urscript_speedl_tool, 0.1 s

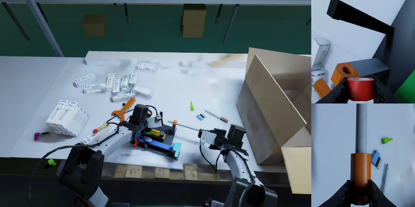R 269 755 402, -27 61 74, 23 -71 67, 20. L -44 746 481, 28 70 66, 17 64 -75, 27. Camera 872, -1 78 62, 100 1 0

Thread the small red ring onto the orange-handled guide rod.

speedl(in_tool([0.000, 0.000, 0.000, 0.00, 0.00, 0.00]), a=5) # right
rq_move(255) # right
speedl(in_tool([0.010, 0.021, 0.016, -0.11, 0.09, 0.08]), a=5) # left
rq_move(255) # left
